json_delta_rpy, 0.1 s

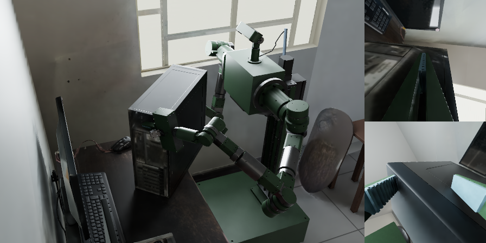R 367 -117 342, 35 75 56, 66 23 -72, 86. L 591 248 373, 49 -84 -22, 18 -16 97, 0. Camera 871 1411 1201, -28 -78 -56, -94 34 0

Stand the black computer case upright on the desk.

{"right": {"position": {"x": -1.0, "y": -0.3, "z": 0.0}, "rotation": {"roll": 0.0, "pitch": 0.0, "yaw": -0.2}}, "left": {"position": {"x": 0.5, "y": -1.2, "z": 0.0}}}
